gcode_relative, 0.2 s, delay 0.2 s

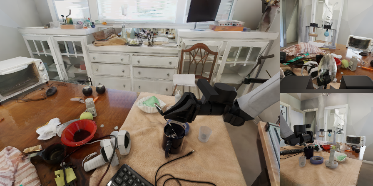R 502 151 153, 81 58 7, 57 -81 13, 12. Camera 380 542 489, 45 -73 -51, -85 -52 0

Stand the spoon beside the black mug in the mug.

G91 G1 X-0.7 Y0.8 Z-2.4 A-0.1 B0.3 C0.2 S0.0
